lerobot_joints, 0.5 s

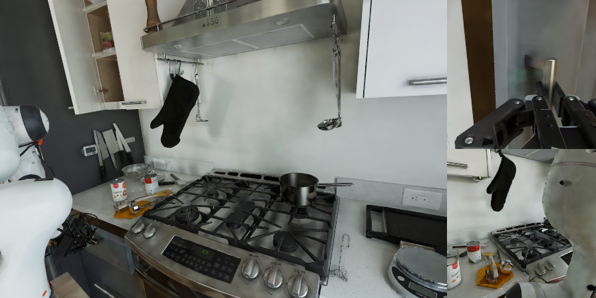R joints 77 49 -6 -112 -95 141 64, 294 516 -80, 73 8 -68, -67 -10 -73, 14. Camera -3 -559 546, 75 61 -24, 62 -78 -7
{"j1.pos": 76.8, "j2.pos": 49.1, "j3.pos": -5.9, "j4.pos": -112.5, "j5.pos": -95.4, "j6.pos": 141.2, "j7.pos": 64.5, "grip.pos": 16}

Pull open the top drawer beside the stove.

{"j1.pos": 81.7, "j2.pos": 45.2, "j3.pos": -1.4, "j4.pos": -119.6, "j5.pos": -91.6, "j6.pos": 137.7, "j7.pos": 68.7, "grip.pos": 0}
